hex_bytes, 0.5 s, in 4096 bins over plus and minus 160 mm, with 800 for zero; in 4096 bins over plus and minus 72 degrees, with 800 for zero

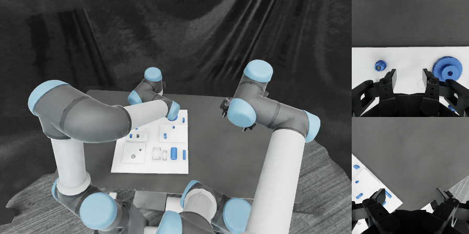R 235 722 438, -1 100 1, 73 1 -69, 85. L -101 975 667, 0 100 0, 100 0 -2, 45. Camera 1032, 0 84 54, 100 0 0

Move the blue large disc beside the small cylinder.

8008008008008008000007DB9C7834800800800705
